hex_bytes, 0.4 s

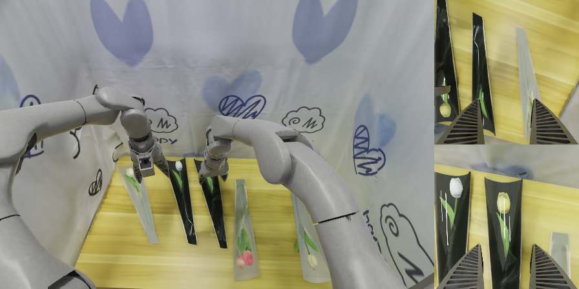R -26 867 672, -8 96 26, 98 3 18, 91. L -242 758 603, -3 99 12, -96 0 -26, 94. Camera 937, 0 70 72, 100 1 0

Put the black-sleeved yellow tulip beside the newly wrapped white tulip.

8517C383A80E82E7DD3C0800800800800800800362
